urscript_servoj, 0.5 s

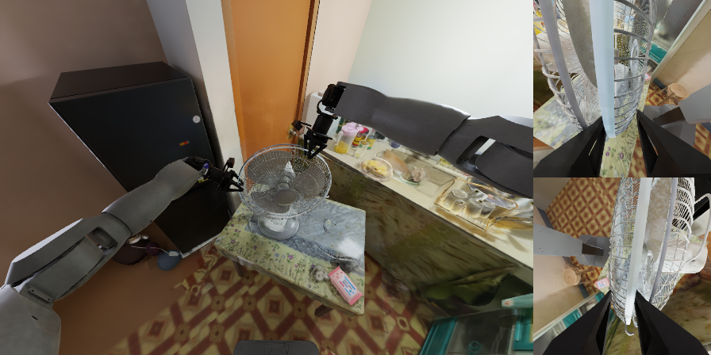R joints -92 -32 94 66 -26 -29 92, 683 -100 560, -29 31 -91, 96 12 -26, 33. L joints 52 45 -61 -68 40 10 75, 656 176 401, -10 -87 -48, -98 0 19, 43. Torso joints -127. Base. Camera 155 60 949, 71 0 -70, 1 -100 0
servoj([-1.6077, -0.5601, 1.6384, 1.1470, -0.4470, -0.5076, 1.6142]) # right
rq_move(160) # right
servoj([0.9094, 0.7912, -1.0585, -1.1910, 0.7022, 0.1680, 1.3124]) # left
rq_move(134) # left
set_torso([-0.127])
set_base([0.000, 0.000, 0.0000])

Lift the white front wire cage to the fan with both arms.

servoj([-1.6092, -0.5610, 1.6416, 1.1420, -0.4400, -0.5113, 1.6167]) # right
rq_move(255) # right
servoj([0.9249, 0.8038, -1.0520, -1.1743, 0.7071, 0.1654, 1.3332]) # left
set_base([0.000, 0.000, -0.0005])
